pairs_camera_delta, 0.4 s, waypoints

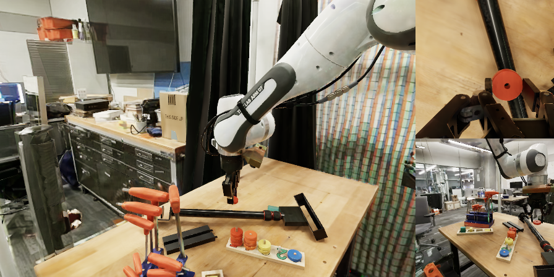R 83 200 792, 6 95 31, -35 31 -89, 36. Camera 497, -1 -96 -26

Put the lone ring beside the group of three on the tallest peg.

position x=+2 y=+31 z=-119 rotation rx=+2.9 ry=-0.3 rz=+2.4 grip=-36
